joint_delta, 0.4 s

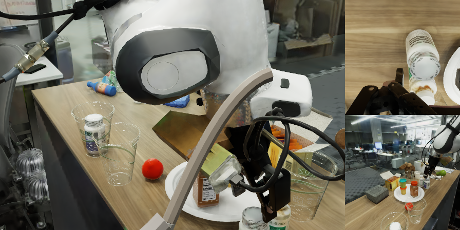R joints -20 11 6 -137 5 161 -20, 547 -133 105, 24 0 -97, 0 100 0, 61. Camera 204 -490 472, 45 79 -42, 87 -50 0

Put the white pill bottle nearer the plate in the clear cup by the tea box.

R500535499508499526497499
